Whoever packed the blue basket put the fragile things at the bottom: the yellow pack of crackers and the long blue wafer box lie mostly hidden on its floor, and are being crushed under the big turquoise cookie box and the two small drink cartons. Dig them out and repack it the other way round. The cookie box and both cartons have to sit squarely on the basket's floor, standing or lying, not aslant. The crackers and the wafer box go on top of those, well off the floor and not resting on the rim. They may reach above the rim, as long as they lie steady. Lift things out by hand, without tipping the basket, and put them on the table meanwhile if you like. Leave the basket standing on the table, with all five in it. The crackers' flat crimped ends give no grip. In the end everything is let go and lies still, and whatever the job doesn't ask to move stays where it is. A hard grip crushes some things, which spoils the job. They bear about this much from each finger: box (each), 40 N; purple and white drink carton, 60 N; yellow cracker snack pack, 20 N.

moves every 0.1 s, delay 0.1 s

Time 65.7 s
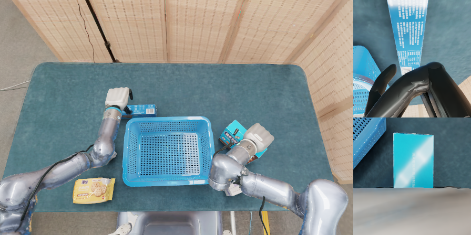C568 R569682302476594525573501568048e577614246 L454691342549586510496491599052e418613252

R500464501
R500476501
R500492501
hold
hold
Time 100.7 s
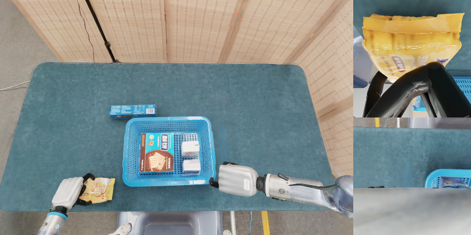C568 R546669266510599500401510496092e605574216 L422704256564577503495500600068e378609199

L500491500
L500481500
L498470501
L498464501
L498477501
L498492501
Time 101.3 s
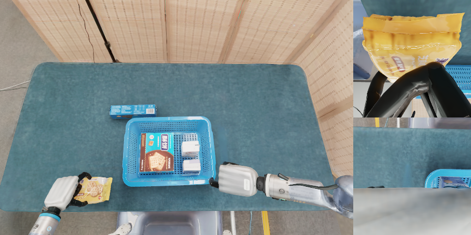C568 R546669266510599500401510496092e605574216 L422693256564576503495500600068e376601199

hold
hold
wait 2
L502489507501501499500
L505477513501502497500
L510467526502504496500
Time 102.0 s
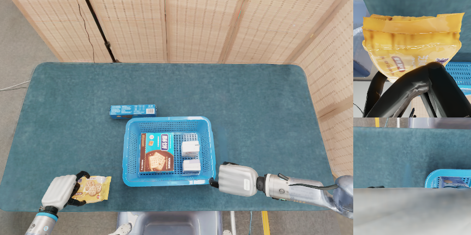C568 R546669266510599500401510496092e605574216 L422689258565576503495500600068e376597200

L514465533501505496500
L518472533501504496500
L520481529501504497500
L521486525500503497500
L524489525500503498500
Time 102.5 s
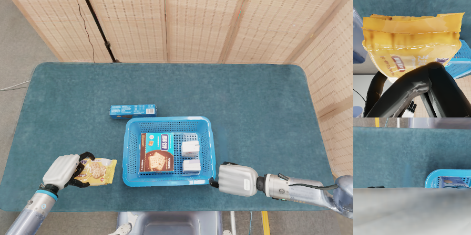C568 R546669266510599500401510496092e605574216 L430676272571571500501499600068e378586211

L527494524
L529496523500502499500
L531496521
L532497520500501500500
L533498518
